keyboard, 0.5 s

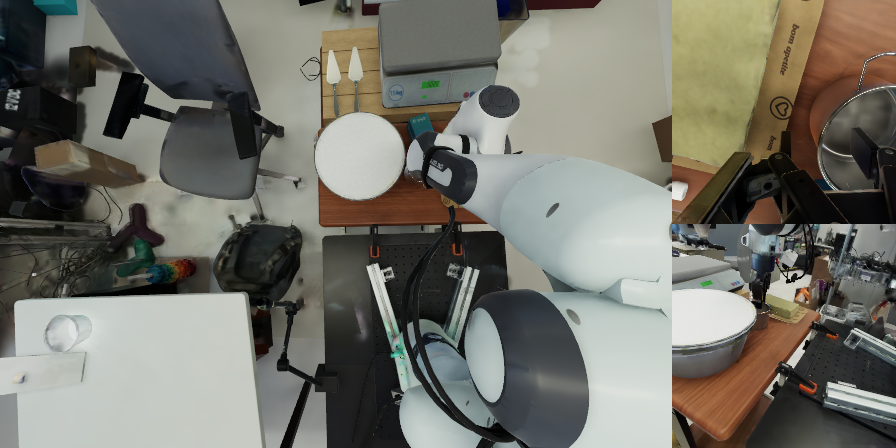R 250 780 249, 0 100 -1, -93 0 -36, 49. Camera 844, -8 99 8, 100 8 0

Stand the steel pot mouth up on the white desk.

> f4
